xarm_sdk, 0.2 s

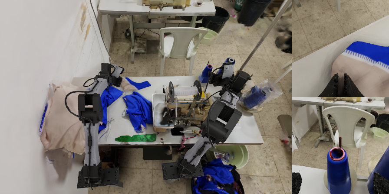R 476 -482 211, 95 9 -29, 9 -100 -2, 81. L 612 100 31, 53 -39 -75, -57 -82 3, 9. Camera -101 -34 946, 52 -3 -85, -9 -100 -2
right.set_servo_cartesian([475.9, -481.5, 211.4, -176.8, -73.3, 2.2])
right.set_gripper_position(736)
left.set_servo_cartesian([612.3, 99.7, 31.0, 178.0, -41.1, -33.7])
left.set_gripper_position(78)

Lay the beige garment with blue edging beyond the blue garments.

right.set_servo_cartesian([477.1, -479.5, 211.5, -176.4, -73.4, 2.3])
right.set_gripper_position(726)
left.set_servo_cartesian([616.0, 100.4, 27.5, 179.4, -41.7, -34.6])
left.set_gripper_position(0)
